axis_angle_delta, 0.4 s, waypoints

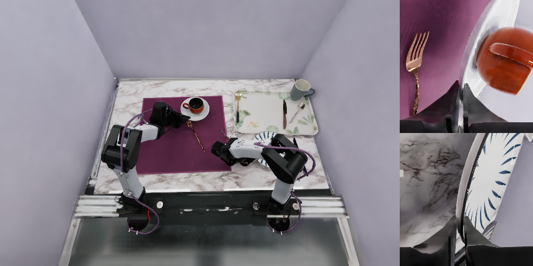R 221 -233 46, 47 -66 -59, 26 -54 80, 8. L 427 107 83, 69 -53 -50, 40 -30 87, 5. Camera -158 32 947, 49 0 -87, 1 -100 0

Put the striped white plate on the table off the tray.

right position: -3.4 -1.0 -1.2; rotation: -0.97 0.14 -0.22 5.5; gripper: 0.0
left position: -0.1 -0.1 0.0; rotation: 0.41 0.65 -0.64 0.7; gripper: 0.0
